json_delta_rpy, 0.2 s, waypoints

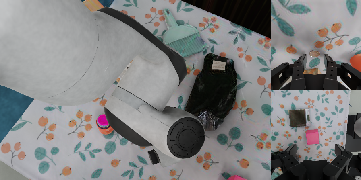R 321 -254 299, -2 3 -100, -100 3 3, 85. L 400 96 25, 27 34 -90, -78 62 0, 39. Camera 171 -4 779, 35 21 -91, 50 -87 -1

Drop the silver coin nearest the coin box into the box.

{"left": {"position": {"x": -1.4, "y": -0.6, "z": 3.4}, "rotation": {"roll": -5.1, "pitch": 4.2, "yaw": -1.2}, "grip": 0.64}}
